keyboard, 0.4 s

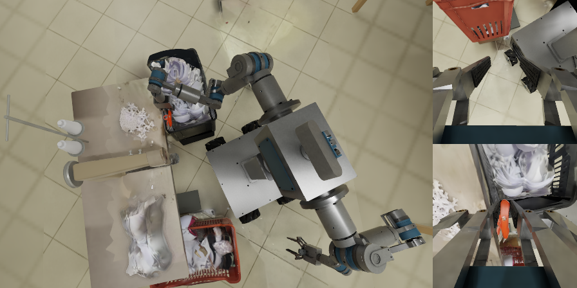R -280 1338 411, 0 100 1, 100 0 5, 21. L 430 1456 -370, -45 89 8, 13 -2 99, 60. Base. Camera 1394, 0 99 16, 100 0 0

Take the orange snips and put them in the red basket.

R> d9 s12 q2 x21 L> a16 r5 w11 e1 j1 z2
